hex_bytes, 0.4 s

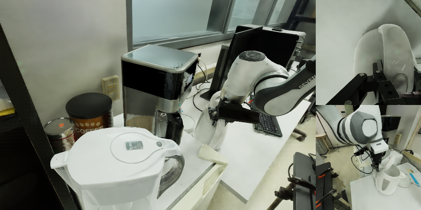R 307 462 577, 3 98 21, -99 0 14, 33. Camera 650, 4 55 83, 100 -7 0

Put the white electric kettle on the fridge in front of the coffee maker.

8007FD7F7800800800FFE
